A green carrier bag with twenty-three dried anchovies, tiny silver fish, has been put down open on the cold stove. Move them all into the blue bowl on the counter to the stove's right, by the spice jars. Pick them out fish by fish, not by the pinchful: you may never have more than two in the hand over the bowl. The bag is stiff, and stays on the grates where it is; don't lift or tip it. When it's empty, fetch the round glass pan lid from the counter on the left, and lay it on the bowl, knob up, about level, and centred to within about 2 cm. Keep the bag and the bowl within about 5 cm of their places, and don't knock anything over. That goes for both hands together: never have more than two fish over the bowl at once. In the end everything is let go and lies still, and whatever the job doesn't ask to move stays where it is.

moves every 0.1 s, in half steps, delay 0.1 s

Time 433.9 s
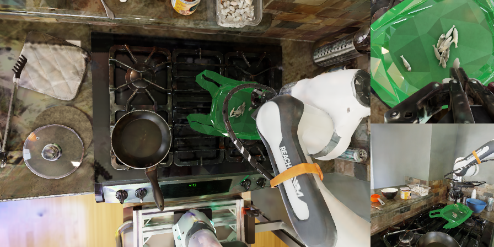C578 R593654264500600500420500561006e559543158

R594492483500510500494
R600492484500508500494
R599494487500508500494
R598496488498508501494
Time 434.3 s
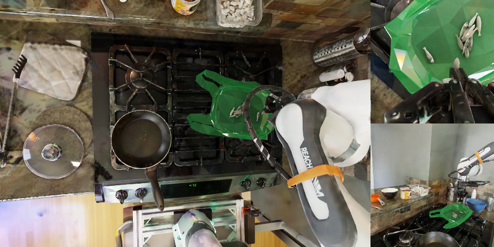C578 R606653260500600501424500565006e561543157

R597500490497508502494
R597504490497508502494
R597504490497508502494
R597504490495508503494
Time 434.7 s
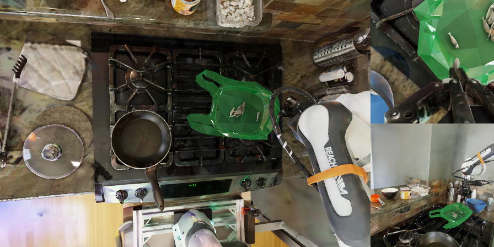C578 R620652257501600502428499569006e564544158

R597504490495508503494
R598504488495508503494
R598504488495508503494
R598504488493506504494
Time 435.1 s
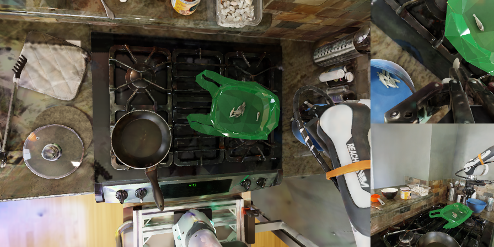C578 R635652254501600503431499573006e568545161

R598504488493506504494
R599504489493506504494
R600504488495508503494
R600506488495508503494
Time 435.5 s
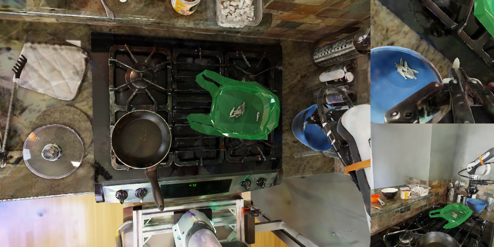C578 R649652251501600502435499576006e572548164

R599512487493508504494
R598518488493508504494
R594534490493508504494
R591546492495508503494
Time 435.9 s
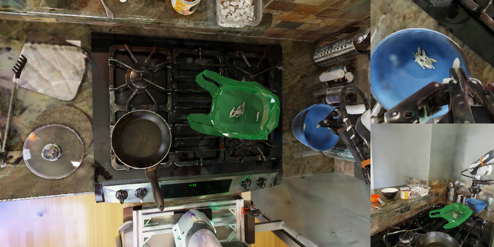C578 R663653248502600502439499579006e578551168

R579564493495504503494
R570576497495502503494
R556590501
R545596506
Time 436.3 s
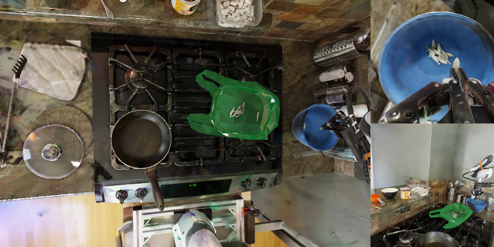C578 R673661246500600501441500581006e584556173

R532574508
R523568509
R517560511
R514556510
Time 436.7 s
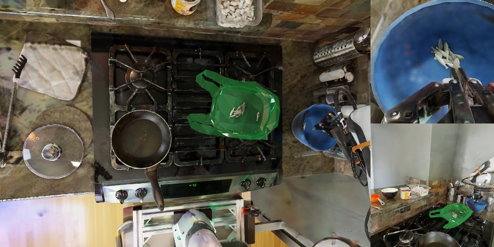C578 R676672245500600500441500581006e589561177

R513544508
R510542508
R509538506
R507536507
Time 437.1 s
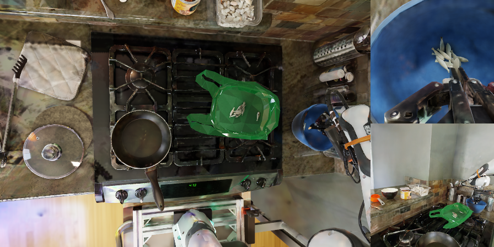C578 R677678246500600499441501581006e590563179

R506534506
R506532506
R505530504
R505530504
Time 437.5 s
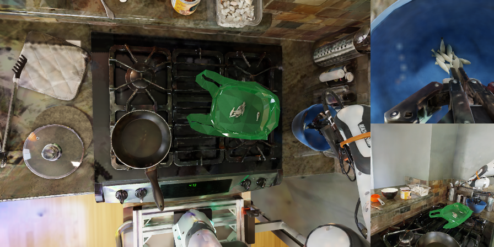C578 R677682246500600499441501581006e591564180

R505530504
R505524504
R505518504
R505514504501498502514
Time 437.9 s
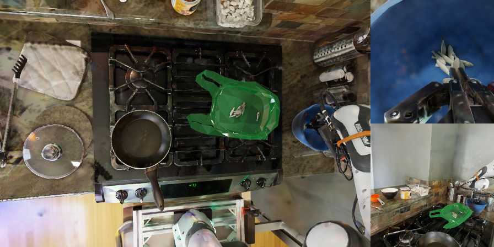C578 R677684246500600499441501581006e592565181

R505510504501498502514
R505508504501498502513
R505506504500498500505
R505504504
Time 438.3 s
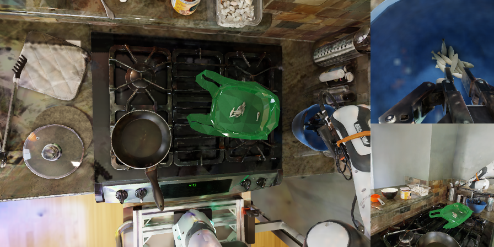C578 R677686246500600500441500581020e593566181

R502502503
hold
hold
hold
